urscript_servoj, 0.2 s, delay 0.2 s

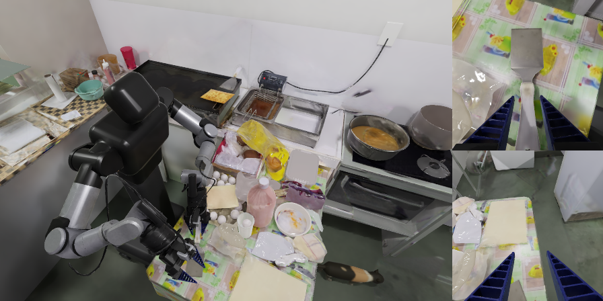R joints -19 -66 -6 -124 -45 76 -51, 486 -376 251, 79 -7 -61, -9 -100 0, 51. L joints -67 16 -64 -86 50 60 79, 358 -180 49, 19 -54 -82, -94 -34 1, 43. Camera 661 -565 1108, -26 64 -72, 93 38 0
servoj([-0.3340, -1.1471, -0.1045, -2.1576, -0.7876, 1.3304, -0.8918]) # right
rq_move(128) # right
servoj([-1.1608, 0.2815, -1.1097, -1.4963, 0.8783, 1.0469, 1.3795]) # left
rq_move(149) # left

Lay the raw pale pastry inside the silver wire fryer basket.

rq_move(131) # right
servoj([-1.0990, 0.4651, -0.9694, -1.7321, 0.9918, 1.1409, 1.2096]) # left
rq_move(145) # left
